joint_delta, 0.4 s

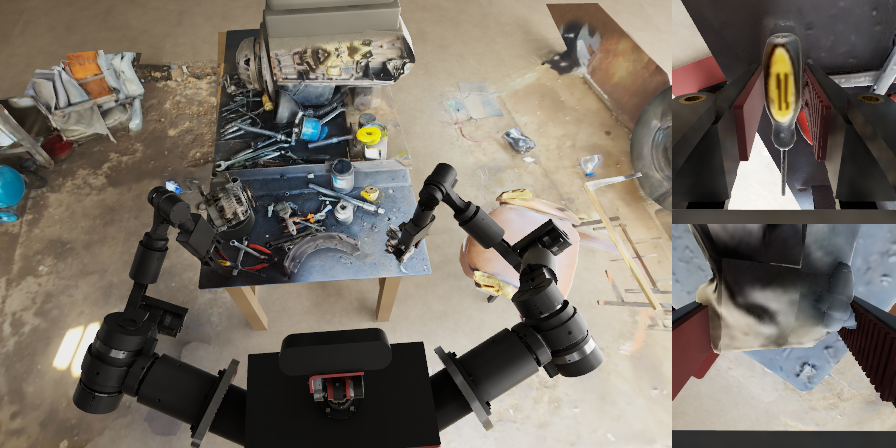R joints -60 62 82 -110 52 116 15, 420 -250 47, 5 3 -100, 61 -79 0, 68. L joints 49 81 -92 -95 -42 125 -114, 423 352 62, -7 -20 -98, 94 -33 0, 24. Camera -162 -6 1271, 50 -1 -87, -7 -100 -2

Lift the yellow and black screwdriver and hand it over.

R595387383384581403784498 L500500500500500500500476
